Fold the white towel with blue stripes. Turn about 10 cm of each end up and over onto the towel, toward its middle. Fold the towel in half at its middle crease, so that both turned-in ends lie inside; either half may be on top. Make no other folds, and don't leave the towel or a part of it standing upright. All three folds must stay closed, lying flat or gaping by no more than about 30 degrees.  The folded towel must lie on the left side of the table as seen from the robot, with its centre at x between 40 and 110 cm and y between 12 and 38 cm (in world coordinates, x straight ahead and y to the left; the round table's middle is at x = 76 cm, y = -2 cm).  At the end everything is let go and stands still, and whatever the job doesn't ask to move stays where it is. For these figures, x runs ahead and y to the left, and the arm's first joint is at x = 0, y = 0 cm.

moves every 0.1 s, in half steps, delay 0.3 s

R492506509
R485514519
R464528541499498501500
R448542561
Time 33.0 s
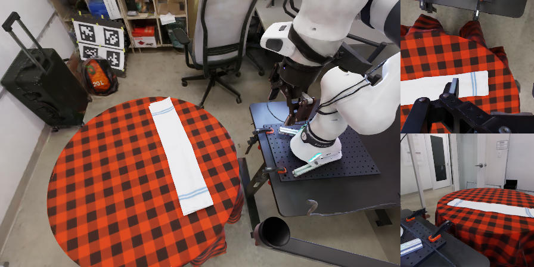C558 R553597327502600496524495403088e667543362

R426562590499496504500
R411578609497494506500
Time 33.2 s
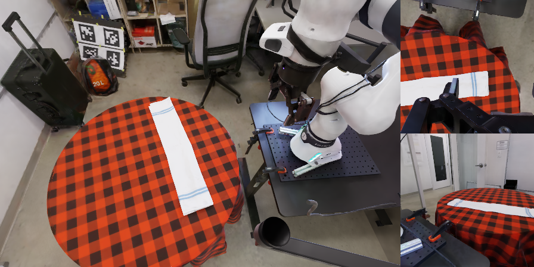C558 R552599328502600495523495403088e666542362

R397590623497494506500
R393598630497494506500
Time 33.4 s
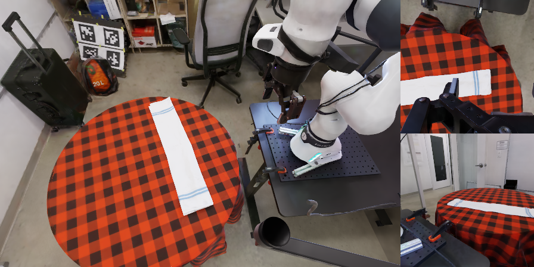C558 R547602333501600494523494403088e664541362

R390602633499492504500
R389606632499492504500
